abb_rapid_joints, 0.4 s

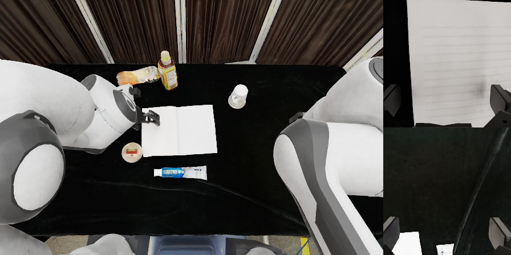R joints 0 -41 1 -154 -1 111 44, 321 -246 298, -3 -2 -100, -100 -4 3, 85. L joints 7 19 -10 -141 -46 157 -14, 470 195 25, 5 -34 -94, 14 -93 34, 85. Camera 148 -2 849, 37 3 -93, 8 -100 1
T_ROB_R: MoveAbsJ [0.2,-41.0,0.9,-154.2,-0.6,111.5,44.0], vmax, fine, tool0;
T_ROB_R: g_MoveTo 85.0;
T_ROB_L: MoveAbsJ [6.9,18.8,-10.1,-140.8,-45.6,156.6,-13.5], vmax, fine, tool0;
T_ROB_L: g_MoveTo 84.9;

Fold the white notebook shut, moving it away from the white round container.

T_ROB_L: MoveAbsJ [5.4,18.7,-10.5,-140.6,-46.6,156.8,-14.3], vmax, fine, tool0;
